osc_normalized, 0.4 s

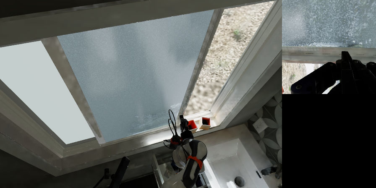R 658 -324 367, 100 -1 -7, 7 0 100, 0. Camera 154 -15 1387, 57 -6 -82, -11 -99 0

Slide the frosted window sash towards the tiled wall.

[0.028, 0.004, 0.001, -0.002, -0.020, 0.005, 1.00]
